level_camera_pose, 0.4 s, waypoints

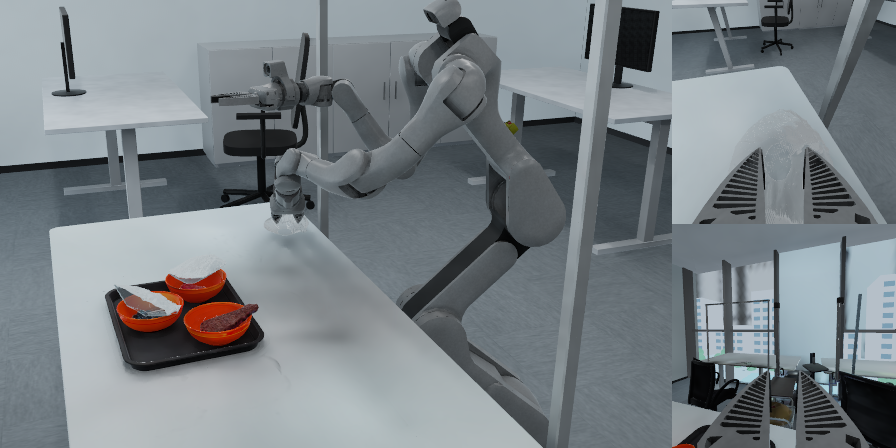R -310 402 2059, -79 -3 -61, -61 0 79, 35. L -150 813 2267, -6 67 74, 100 -1 8, 54. Base. Camera 864, 0 34 94, 100 0 0
R423601765421497439439500579035 L462703817494567574600499508054 B500500500

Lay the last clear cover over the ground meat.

R423601765421497439439500579036 L461692811494567574600499508013
